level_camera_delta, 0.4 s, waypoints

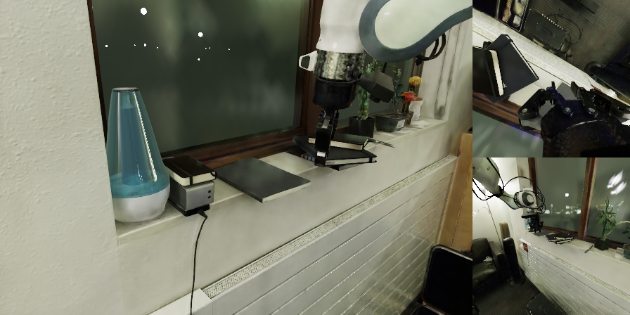R 182 206 634, -3 99 14, -37 12 -92, 45. Camera 278, 0 31 95, 100 0 0

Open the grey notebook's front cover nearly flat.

R482548504481477484499
